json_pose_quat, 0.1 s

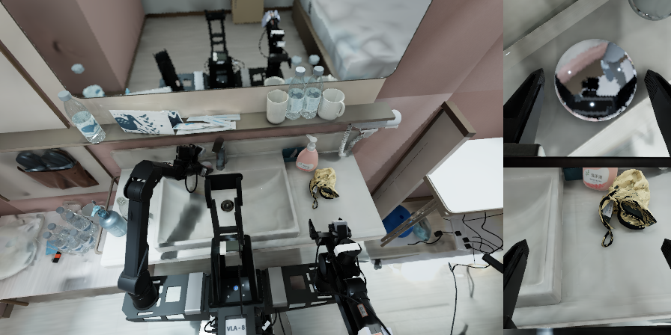R 137 -337 199, 95 1 -30, -1 -100 -5, 105. L 504 130 78, 58 -40 -71, -56 -83 0, 79. Camera -195 -47 1055, 57 -4 -82, -7 -100 0
{"right": {"position": [0.137, -0.337, 0.199], "rotation": [0.019, -0.805, 0.020, -0.592], "gripper": 0.105}, "left": {"position": [0.504, 0.130, 0.078], "rotation": [0.112, 0.884, -0.272, 0.365], "gripper": 0.079}}

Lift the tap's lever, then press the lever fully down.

{"left": {"position": [0.500, 0.132, 0.085], "rotation": [0.112, 0.884, -0.272, 0.363], "gripper": 0.080}}
